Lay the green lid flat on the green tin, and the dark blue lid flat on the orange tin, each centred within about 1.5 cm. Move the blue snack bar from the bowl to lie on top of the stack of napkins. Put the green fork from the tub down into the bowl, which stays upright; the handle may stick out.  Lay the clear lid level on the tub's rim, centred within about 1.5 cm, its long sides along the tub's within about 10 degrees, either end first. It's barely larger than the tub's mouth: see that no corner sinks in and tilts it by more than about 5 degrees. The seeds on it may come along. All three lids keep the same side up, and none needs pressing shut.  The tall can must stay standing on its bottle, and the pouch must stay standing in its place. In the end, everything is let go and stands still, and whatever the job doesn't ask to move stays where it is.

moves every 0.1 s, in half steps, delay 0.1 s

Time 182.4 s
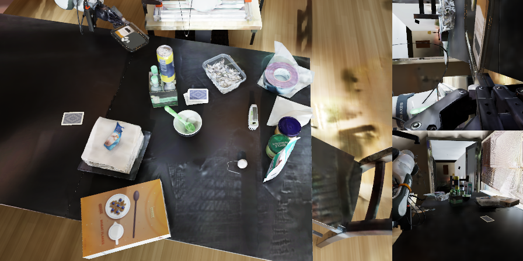C563 R415724521590516460485599504004e433637527

R510450486501500491497
R511460490501500491497
R513462489501502491497
R512462492501502491497
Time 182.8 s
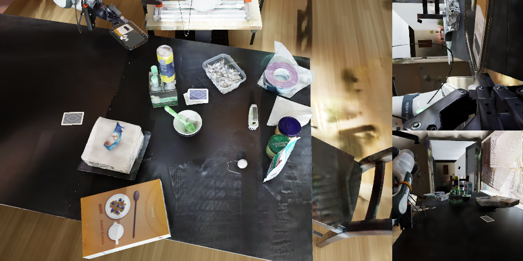C563 R414722520591515460486599504004e433635526

R509468490502502493497
R508476493
R506486494
R505494496
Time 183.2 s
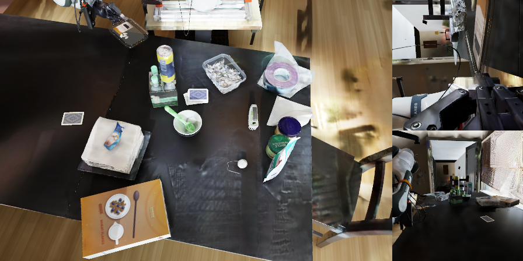C563 R415717520591512459489599505004e433633526

R504502499
R503504501
R499506503
R497506503
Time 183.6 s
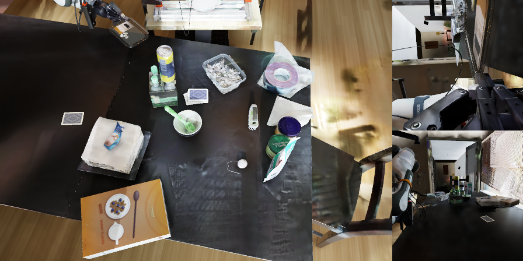C563 R416717519591511459490599505004e433632525

R497506503
R497506503
R497506503
R497506503
R497506503
R497504503
R496504501
R496502501
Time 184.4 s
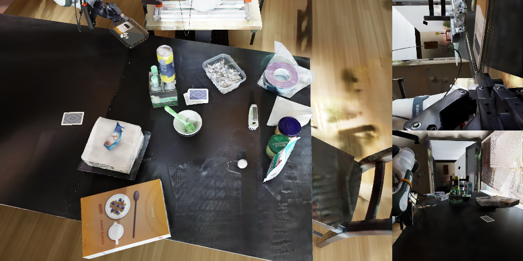C563 R416717519590512459489599505004e433632524

hold
R508500485
R517498469
R535496446
R552494428
R567490416
R575486416
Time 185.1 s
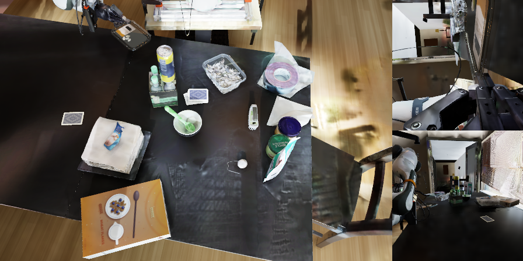C563 R420718513592512462490599506004e435630519

R584482423498506501497
R588480430496508501497
R594478441496510501497
R597476450497510503497
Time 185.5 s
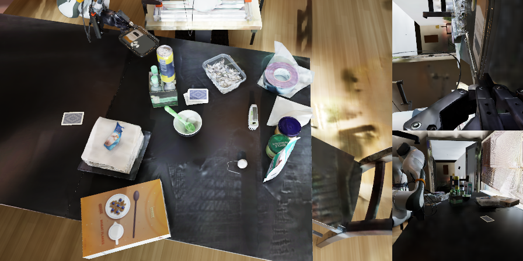C563 R431717504593511464490599506004e441624509

R601476455497510503497
R604476458497510503497
R604476458497510503497
R605476460497510503497
